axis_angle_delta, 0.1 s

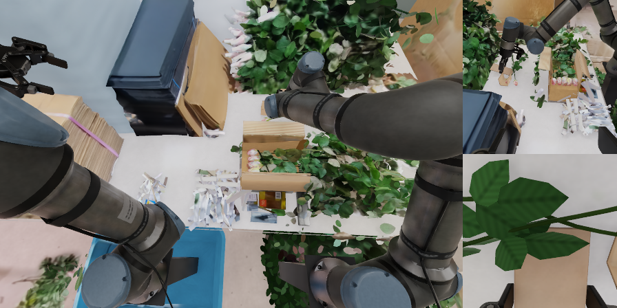R 732 -221 27, 31 0 -95, -1 100 0, 74. L 428 435 435, 7 -86 -50, -100 -9 1, 88. Camera 69 2 761, 46 4 -89, 5 -100 -3

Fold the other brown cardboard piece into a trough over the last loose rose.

right position: -1.1 -0.3 -0.8; rotation: 0.04 0.99 -0.13 4.8; gripper: 5.2
left position: 0.0 0.0 0.0; rotation: 0.94 0.01 0.35 0.1
